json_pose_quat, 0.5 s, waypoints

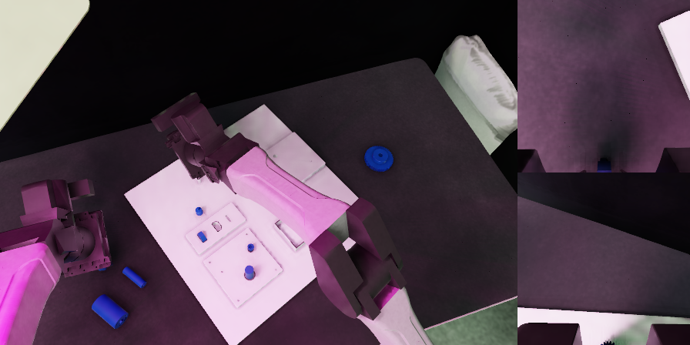R 576 12 30, 66 30 -69, 40 -92 -2, 13. L 420 234 25, 34 -1 -94, -5 -100 0, 30. Camera 144 8 757, 45 -15 -88, -31 -95 0
{"right": {"position": [0.576, 0.012, 0.030], "rotation": [0.089, -0.902, -0.183, -0.382], "gripper": 0.013}, "left": {"position": [0.420, 0.234, 0.025], "rotation": [0.002, 0.984, -0.023, 0.174], "gripper": 0.030}}

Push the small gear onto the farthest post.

{"right": {"position": [0.576, 0.011, 0.034], "rotation": [0.085, -0.902, -0.184, -0.380], "gripper": 0.053}, "left": {"position": [0.420, 0.234, 0.026], "rotation": [0.004, 0.984, -0.023, 0.174], "gripper": 0.000}}
